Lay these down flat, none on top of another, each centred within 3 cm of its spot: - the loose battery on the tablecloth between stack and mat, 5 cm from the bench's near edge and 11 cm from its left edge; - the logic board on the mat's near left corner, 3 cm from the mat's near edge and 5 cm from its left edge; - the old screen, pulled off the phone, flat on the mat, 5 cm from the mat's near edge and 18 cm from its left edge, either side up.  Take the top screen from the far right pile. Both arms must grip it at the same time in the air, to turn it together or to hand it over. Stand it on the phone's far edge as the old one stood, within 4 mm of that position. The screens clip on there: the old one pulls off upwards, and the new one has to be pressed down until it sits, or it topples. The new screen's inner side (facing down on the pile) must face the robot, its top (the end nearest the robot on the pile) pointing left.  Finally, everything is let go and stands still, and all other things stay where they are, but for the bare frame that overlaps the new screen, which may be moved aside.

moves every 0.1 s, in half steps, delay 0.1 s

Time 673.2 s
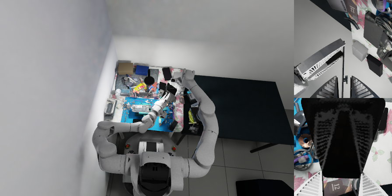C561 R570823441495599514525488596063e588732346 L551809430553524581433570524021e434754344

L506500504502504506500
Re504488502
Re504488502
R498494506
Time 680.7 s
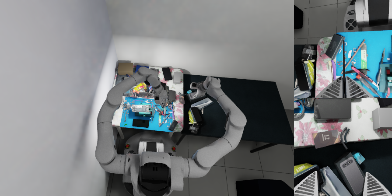C561 R608814434495595531525471593080e622724324 L534799396529594483405530505002e457694359

L443508482487472511499
L449512489491478511499
L449510487491478511499e479474493
L436514478485474513499e477470492
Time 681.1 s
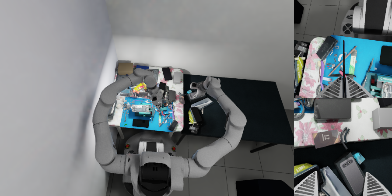C561 R608814434495595531525471593080e622724324 L525801391525594479404523488002e450691358

L455502491491480509499
L453506491491478509499
L437514482485470513499
L427518485483466515499e471480492
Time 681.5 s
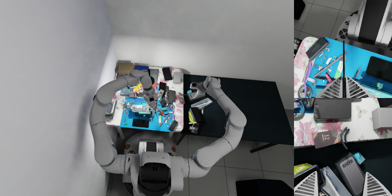C561 R608814434495595531525471593080e622724324 L515802388523594475406515469002e445687357

L433516489485466513499e477480492
L444510500489466509499
L448510504488464507499
L451514509488462507499
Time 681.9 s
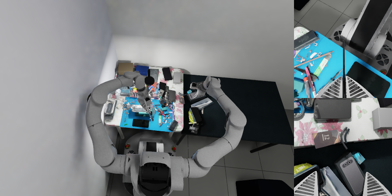C561 R608814434495595531525471593080e622724324 L504805386523593471415505447002e440685355

L451516513486462507499e486500497
L455516519488462505499e492502499
L462512531492462505499
L471510538492462503499
